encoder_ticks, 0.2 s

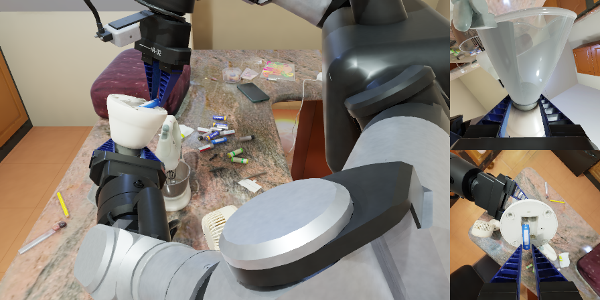R joints -121 -34 62 -75 -104 93 -72, 386 74 308, 19 25 -95, 84 -53 3, 22. L joints -63 92 -83 -107 41 -40 -103, 431 132 236, 48 -87 -11, 82 40 41, 54. Camera 146 585 588, 17 -79 -59, -98 -21 0
669,1666,2753,1194,869,3105,1227,22,1332,3090,1104,826,2510,1587,880,54

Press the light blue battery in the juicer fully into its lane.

689,1631,2745,1133,872,3082,1249,21,1332,3090,1104,826,2510,1587,880,13
